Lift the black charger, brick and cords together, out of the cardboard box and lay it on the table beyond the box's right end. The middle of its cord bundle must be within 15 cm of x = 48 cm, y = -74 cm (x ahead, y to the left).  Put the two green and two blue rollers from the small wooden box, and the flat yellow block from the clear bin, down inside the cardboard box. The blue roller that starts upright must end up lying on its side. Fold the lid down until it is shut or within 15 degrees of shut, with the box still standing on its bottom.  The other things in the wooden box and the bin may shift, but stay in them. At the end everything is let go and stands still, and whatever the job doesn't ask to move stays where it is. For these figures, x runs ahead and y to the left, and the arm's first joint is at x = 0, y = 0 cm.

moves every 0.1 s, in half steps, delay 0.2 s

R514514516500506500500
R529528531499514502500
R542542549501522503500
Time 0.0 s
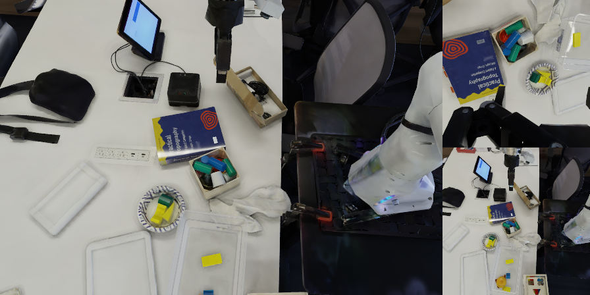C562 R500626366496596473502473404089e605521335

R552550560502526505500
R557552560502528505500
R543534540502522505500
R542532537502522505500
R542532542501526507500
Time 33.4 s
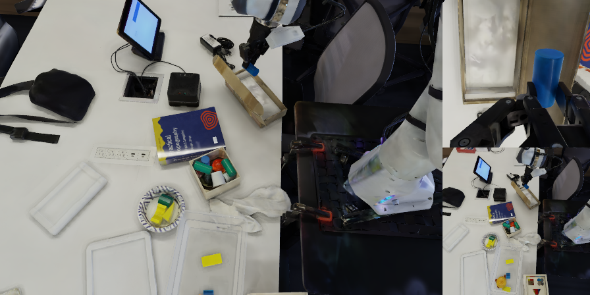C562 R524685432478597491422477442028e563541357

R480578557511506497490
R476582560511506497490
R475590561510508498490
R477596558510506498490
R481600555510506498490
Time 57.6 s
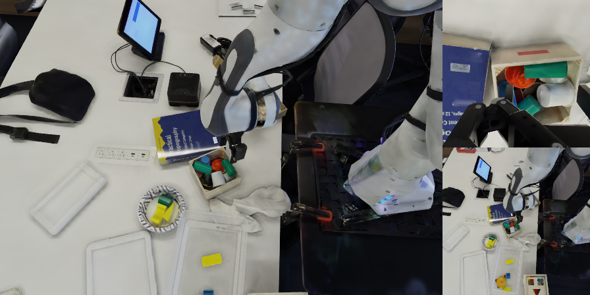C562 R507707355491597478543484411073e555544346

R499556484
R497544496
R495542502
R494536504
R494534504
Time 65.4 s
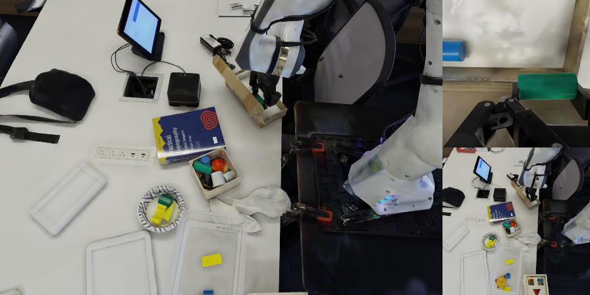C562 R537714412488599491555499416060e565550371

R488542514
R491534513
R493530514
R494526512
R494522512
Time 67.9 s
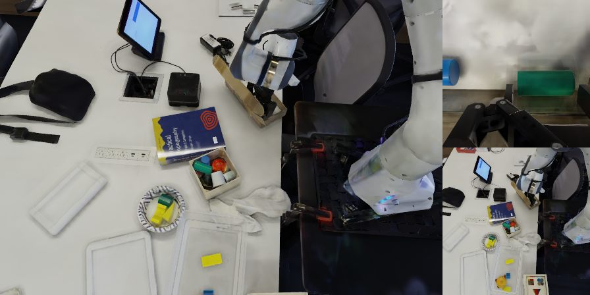C562 R535728414487599492554500416073e563563381

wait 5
R501474498
R501448498
R501406498
R501370494
R499342488496508494500
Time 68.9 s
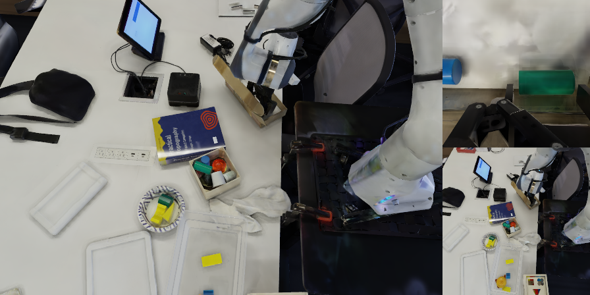C562 R535726415486599493554501416072e563561379

R499326479494518490500
R499320470489530486495
R499320463489538483495
R492338449488546480491
R487356437489550478500
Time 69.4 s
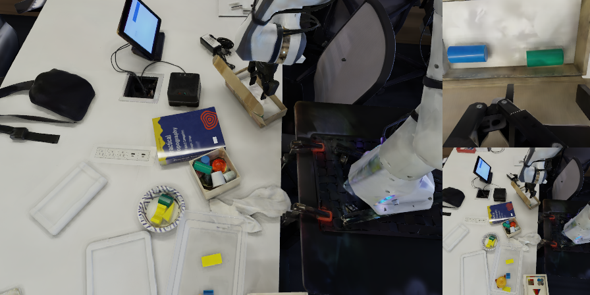C562 R534701418490599494547499412069e566543363

R478390421491548482492
R471418411495544484500
R467438407498540486500
R482460430499528488500
R479470431498524490500
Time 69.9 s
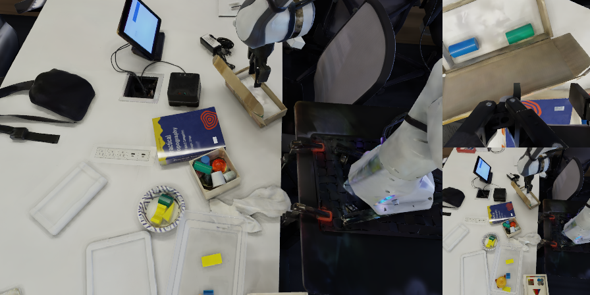C562 R528679409497600492520493402058e575530347

R476476429498524490500
R468478423499526488500
R473480434499522488500
R470484431499520488494
R469486428501522489494
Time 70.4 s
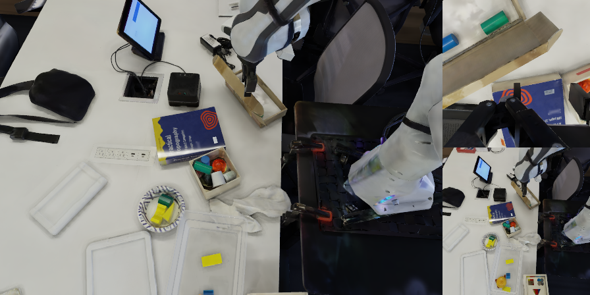C562 R520675396500600492505492400058e578528341

R464488421501524489500
R471488434500520491500
R470494431501520489500
R468498432502524487500
R460500424502526487500
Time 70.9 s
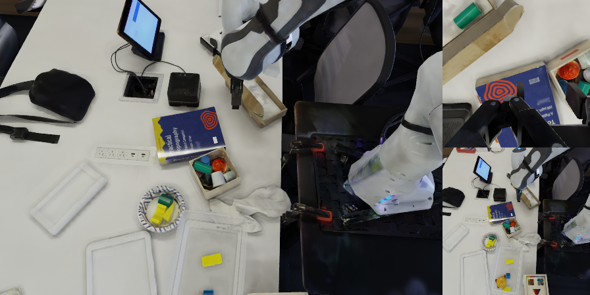C562 R512675383502600492493493401052e577527337

R466500440502522487500
R465512442502524487496
R462524442503528490500
R456534437503532490500
R462532447502526492500
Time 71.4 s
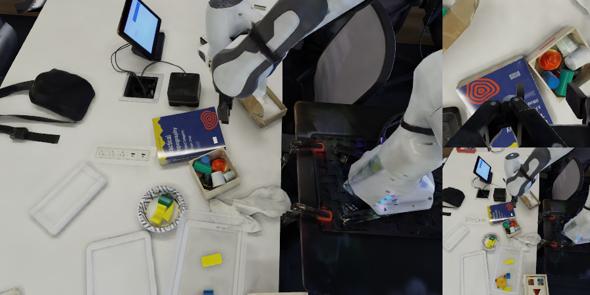C562 R505675370504600492480493402050e575528334

R458544450503528495500
R458554451504530497500
R455566448504534497500
R463556458504526497500
R466562465504522497500
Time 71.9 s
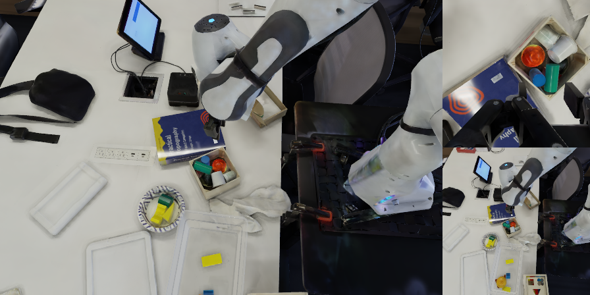C562 R499682358505599490462493408047e567531330

R470564471503520499500
R472564472503520499500
R474560476503518499500
R477550479503516499500
R480544487503512499500
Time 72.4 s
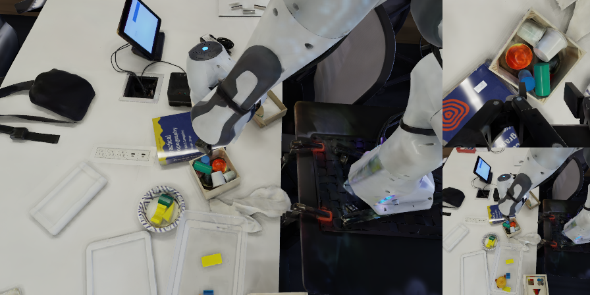C562 R495692352503599491454493411047e559537327

R484536492501510498500
R487532495501508498500
R487528498501506498500
R487526498
R488526496
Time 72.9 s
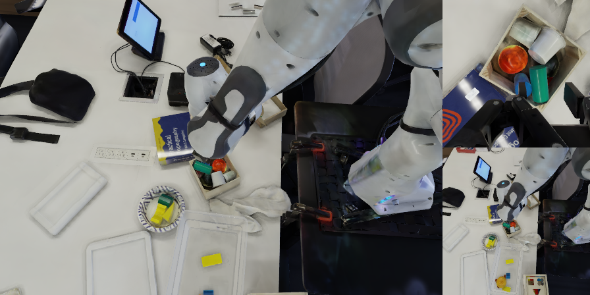C562 R494698350503600491451494413047e554541326

R488526496
R490522497
R491516500
R490512502
R490508502
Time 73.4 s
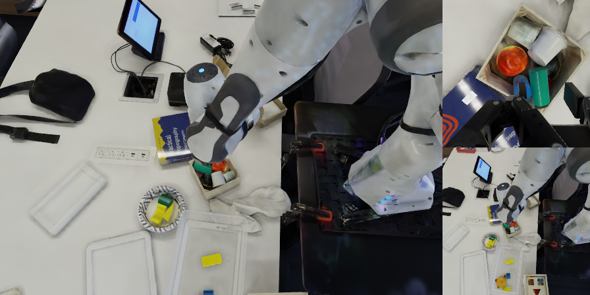C562 R494702349504600492450495414047e551543326

R491506500
R492506498
R496504498
R498504499
hold
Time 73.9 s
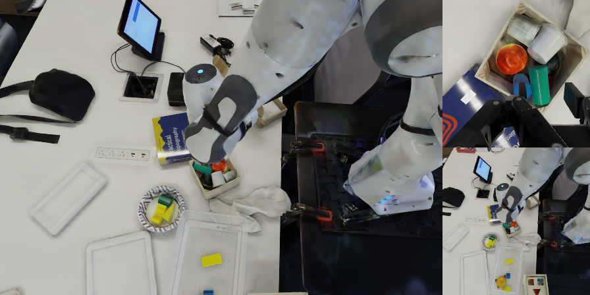C562 R493702349503600492450494414047e551544326

hold
hold
hold
hold
hold
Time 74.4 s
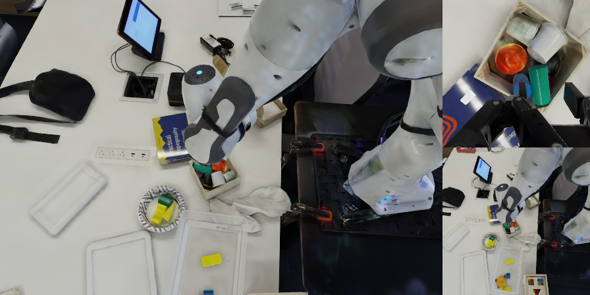C562 R492703349504600492449495414047e550545326

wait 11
R500522496501500503500
R499546493502500505500
R499566493504500506500
R498574499505498507500
R497564505506498505500
R494556508504498505500
R491546509504496505500
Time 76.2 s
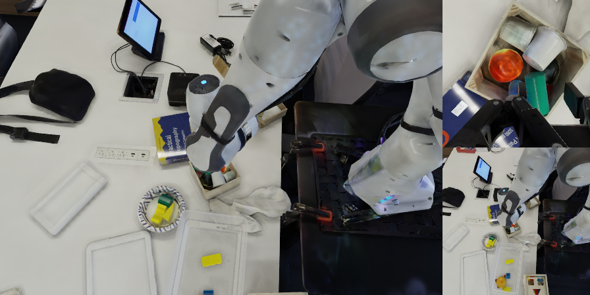C562 R493709347502600491447493415047e547548327

R489542508503496504500
R491532509503496504500
R491530509503496504500
R491530509504496505500
R493530510504496505500
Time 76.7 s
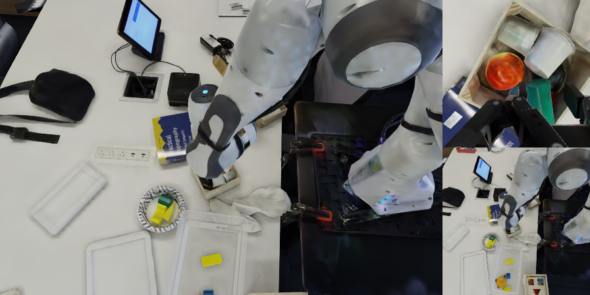C562 R493716346501600491447493415047e543553329

R494532508505496503500
R494532508
R494526508
R494522508
R495516509
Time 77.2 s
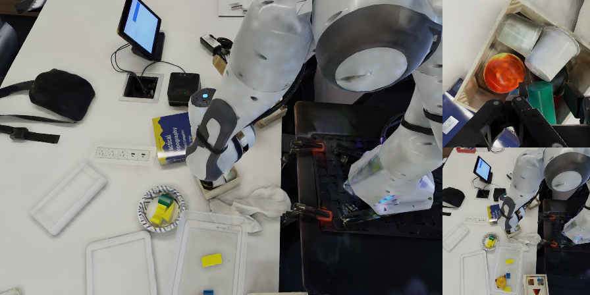C562 R493719346501600491448493415047e541555330

R495512511
R495512511
R495510511
R496510507
R498508504
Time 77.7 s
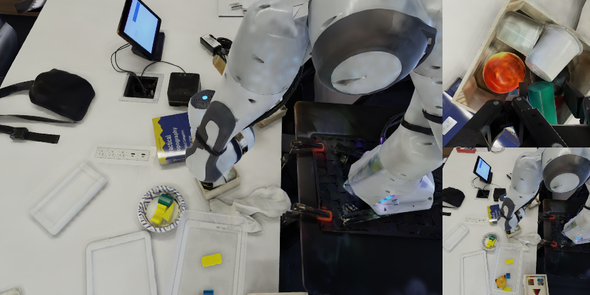C562 R492720347501600492448494415047e540557330

R499506502
hold
hold
hold
hold
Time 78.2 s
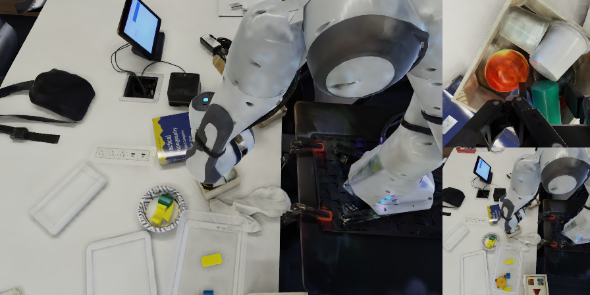C562 R492722347500600493449494414047e539558330

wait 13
R501496498500500500460
R501496498500500500460
R501496498500500500460
R501496498500500500465
R503498499500500500470
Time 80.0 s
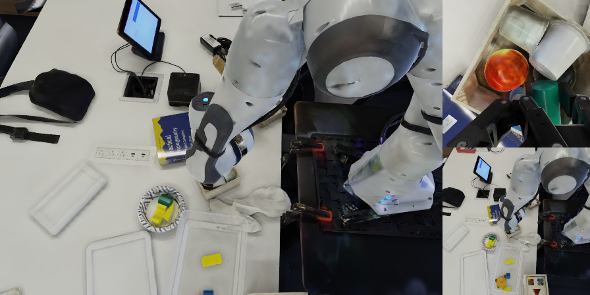C562 R492722347500600493449494414030e539558330

R503498499500502500471
R503498499498502499471
hold
hold
hold
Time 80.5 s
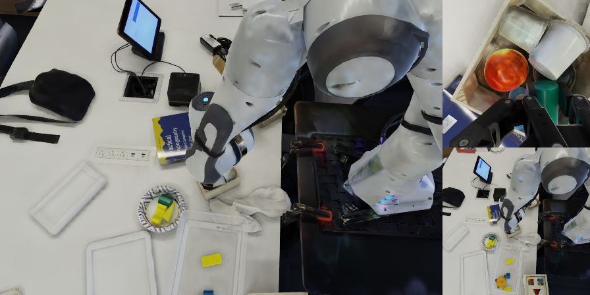C562 R492722347500600493449494414030e540558329

hold
R505480498
R509462496
R509436496
R511414497
R517390506
R525372517501504498490
R540362541504508497490
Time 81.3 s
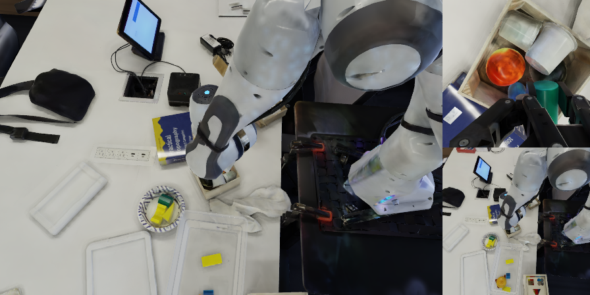C562 R492714347499600492448493415029e544551328

R553358559504512497490
R559384569504514497490
R558408570502514496490
R555430573502512496490
R539456556502508496490
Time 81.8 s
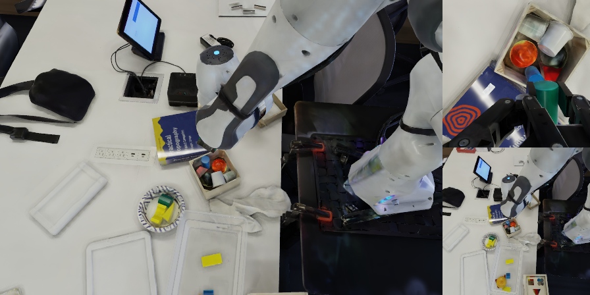C562 R498691356498600493443494418029e560536327

R535466558505508496490
R533470567505506496490
R538470580505508496490
R530472569504506497490
R530474574504506497490
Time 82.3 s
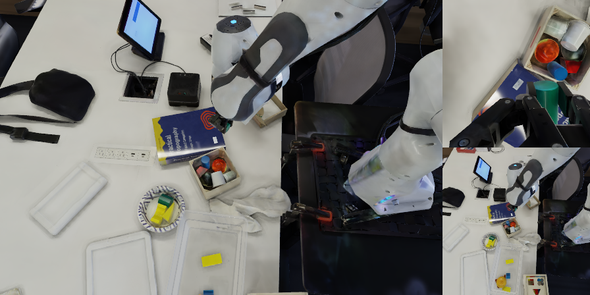C562 R506683369499600494437495422029e570530331

R531474579
R537474591504504497490
R531478579
R531478583504502497490
R531478588
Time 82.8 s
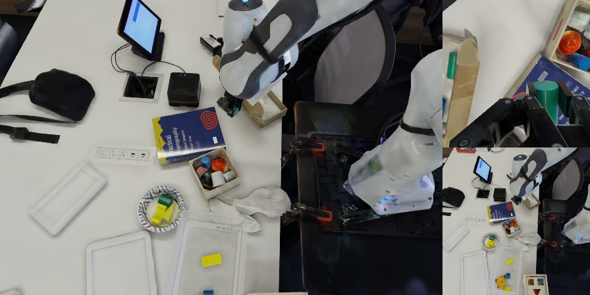C562 R512680380499600495433495426029e573529334

R533478598504502497490
R525482587
R525484591504502497490
R525488596504502497490
R529492605505502496490
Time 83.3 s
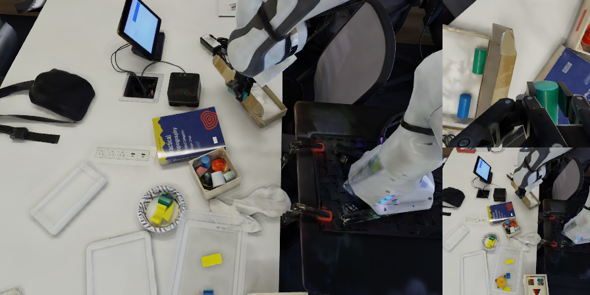C562 R519677394498600495429495429029e575528338

R522496592505502496490
R524508598505502494490
R524518602505504494490
R527526610505506494490
R519526595504504493490
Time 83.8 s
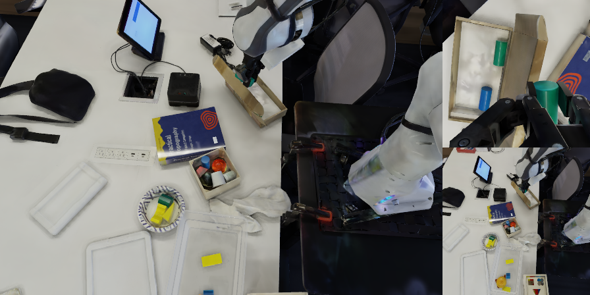C562 R525676405498600495427495432029e576529342

R517538594504504493490
R513550594503506495490
R514560599503508495490
R510554586503506495490
R509564583504504493490
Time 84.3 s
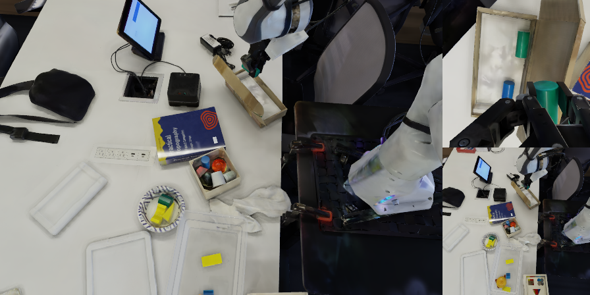C562 R530680420498600496422496437029e569534347

R504574581503504495490
R503586582505506496490
R502576575505504496490
R504582576505504494490
R502588580506504496490
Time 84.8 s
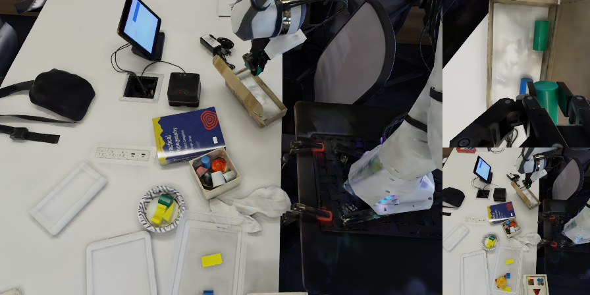C562 R533689428499600496419497441029e562541354

R502594584506504496490
R503582573506502496490
R503588569506502496490
R500596565508502497490
R498600557507502499490
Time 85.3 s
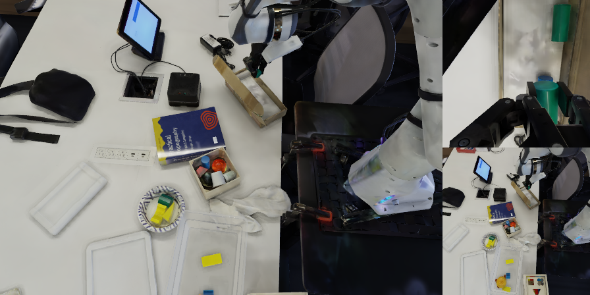C562 R535701437501600496416498445029e556551362

R499604551
R499582542
R497574537
R494566533504496500490
R493562530504496500490
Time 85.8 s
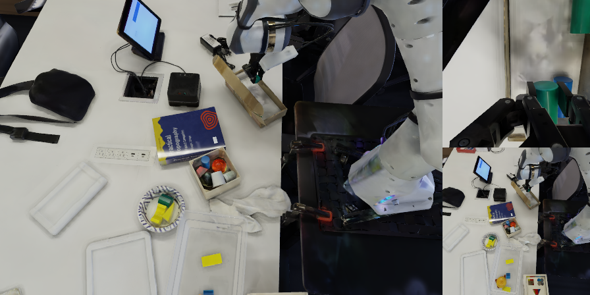C562 R536714441501600497415499447029e552561369

R494556529504496500490
R497552528504496500490
R498548526
R499546524
R499544524
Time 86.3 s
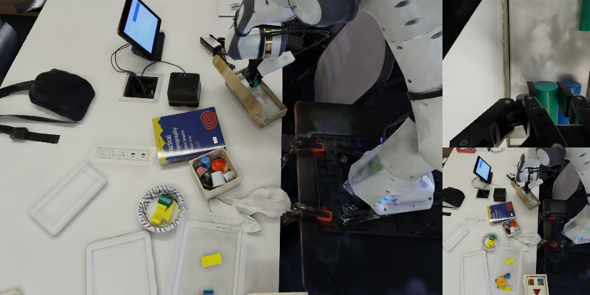C562 R535721442501600497415499447029e551567372

R499544524
R499544524
R499540524
R500534522
R500528522
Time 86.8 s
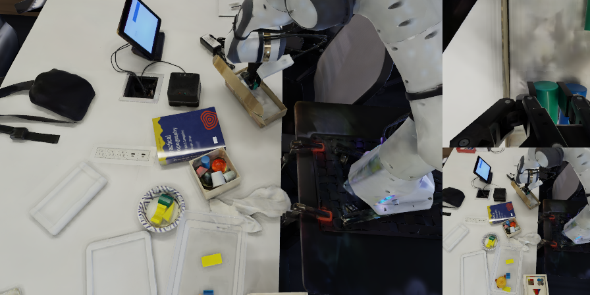C562 R535725442501600497415499447029e550570374

R500524522
R498522521
R501522521
R500522518
R501518512
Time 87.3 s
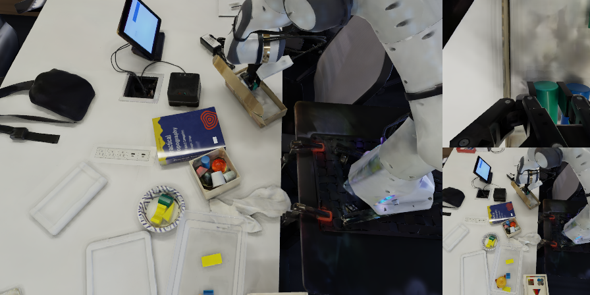C562 R535726443501600498415500447029e550572374

R499510506
R498502504
R497496501
R498494499
R499494497
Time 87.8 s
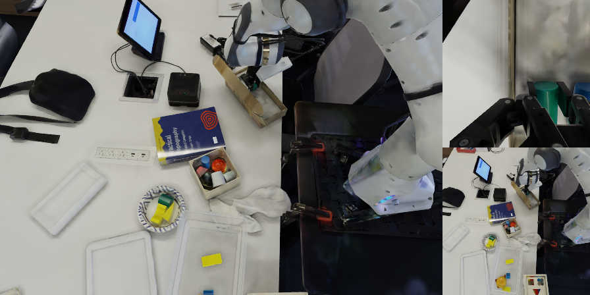C562 R535729445501600499416500446029e550575376

R502496496
R502496496
R502496496
R502496496
R502496496
R502496496
R502496496
R502496496
R502496496
R502496496
R502496496
R502496496
R502496496
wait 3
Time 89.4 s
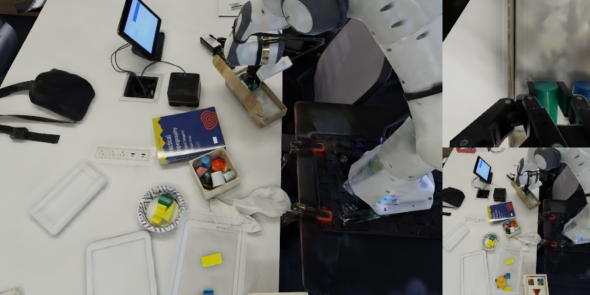C562 R535729445501600499416500446029e550574376

hold
hold
R498502499501500498514
R498502499501500498513
R498502499501500498513
R500502500501500498507
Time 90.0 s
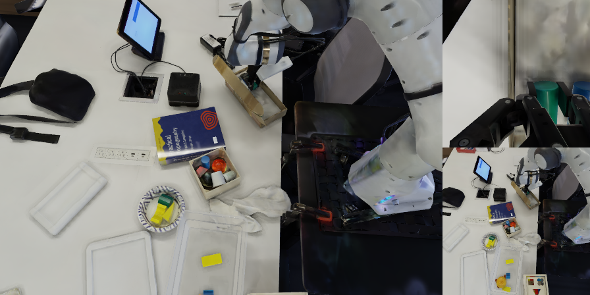C562 R535729445501600499416500446032e550574376

hold
R504502502
R503502504
R503502504
hold
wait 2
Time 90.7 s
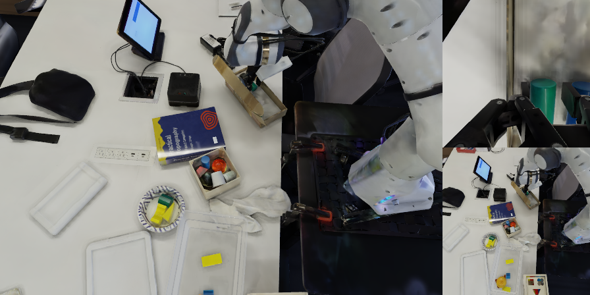C562 R535728445501600499416501445042e550574375

R500478500
R502456501
R499416497
R497382492
R489354477498500504500
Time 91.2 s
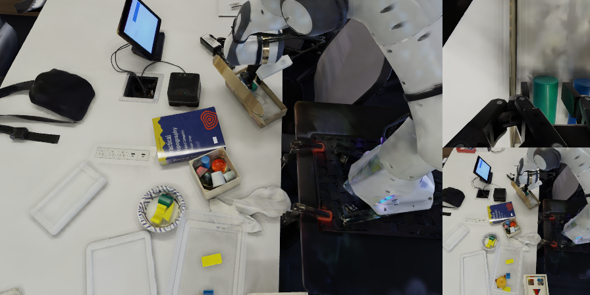C562 R536726446502600501416502446042e550572374

R486342461500500504500
R479340440501500507500
R474344424503500508500
R469352408507502508500
R466360399509502509500
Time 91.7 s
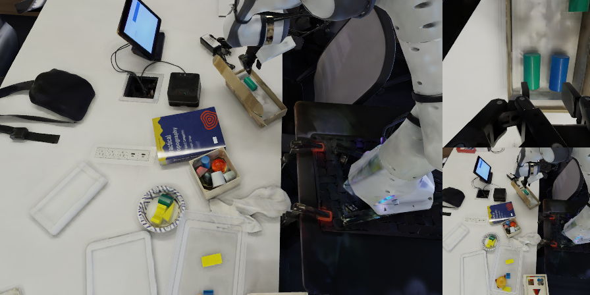C562 R531700444499600505415502447042e554554362

R468388396509500509500
R471412400509500509500
R474430406510500507500
R486452435508500506500
R482460435508500506500
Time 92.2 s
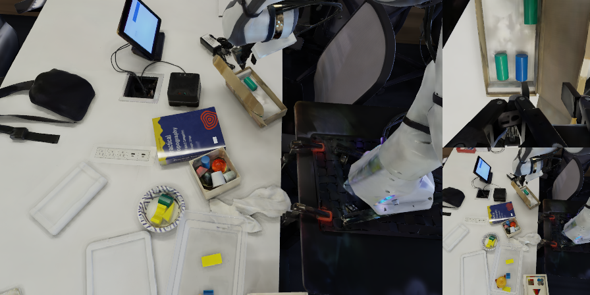C562 R523682429495599510414501449042e561539347

R478466433508498506500
R471464425511498505500
R475470440508498506500
R471472434508498506500
R472476432508498506500
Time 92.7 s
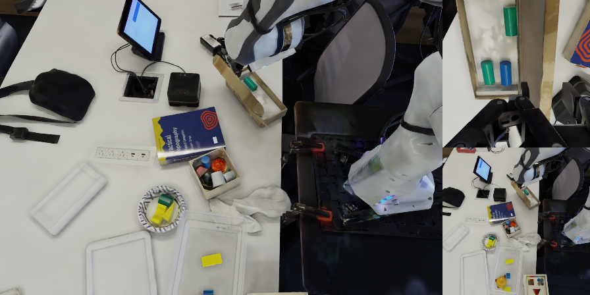C562 R519677415494599514413502450042e567533338

R467476425508498506500
R471480438505498507500
R470482435505498507500
R468484434505498507500
R462484425507498508500
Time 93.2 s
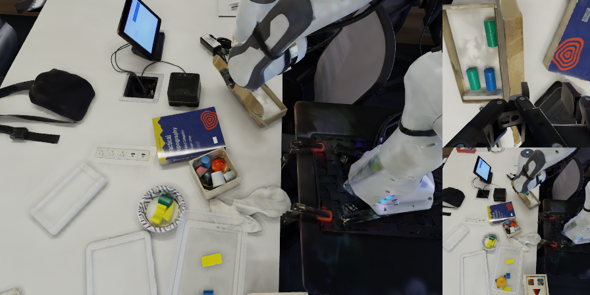C562 R514675402492598518413502451042e570530331

R468486439505498507500
R468492436507498508500
R468494434507498508500
R463496427508498506500
R470496444508498506500
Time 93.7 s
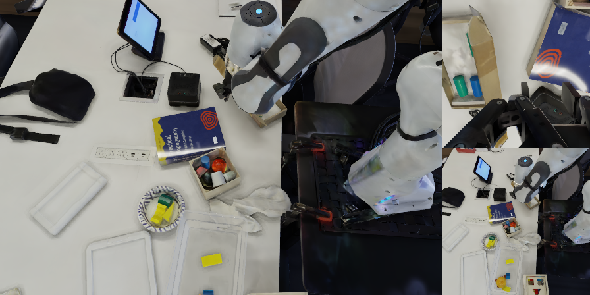C562 R509675388490597521412501452042e571529323

R467504445511498505500
R469510446512498506500
R465516437513498505500
R470514453512498504500
R469524451513500505500
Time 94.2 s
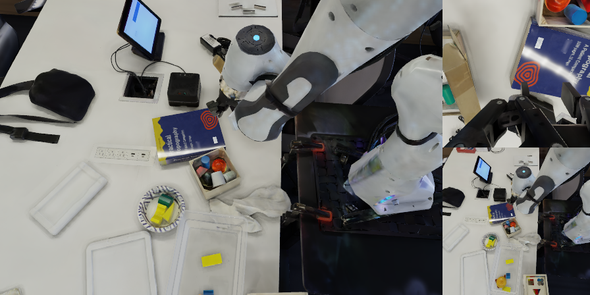C562 R504676374487596524412500452042e572529316

R468534448514502507500
R467542438514502507500
R472536454513500505500
R473544457513500505500
R471552456512500506500
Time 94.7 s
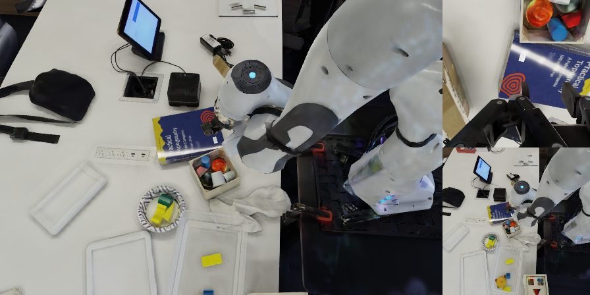C562 R500681361485595528412500453042e568534306

R466562449512500506500
R470552462511500505500
R468560475511500505500
R468562484509500505500
R467564485507500504500
